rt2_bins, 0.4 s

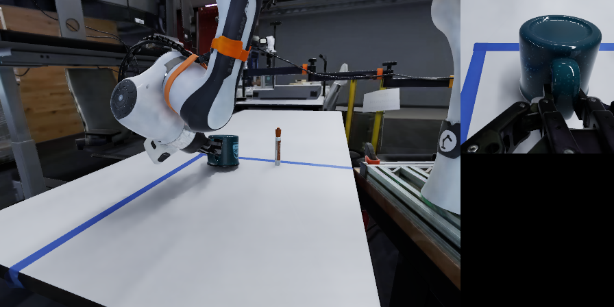R 500 -253 67, -28 -81 -52, -95 31 3, 26. Camera 371 438 275, 11 -95 -29, -99 -10 -3

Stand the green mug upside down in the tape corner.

0 128 128 120 126 128 128 255
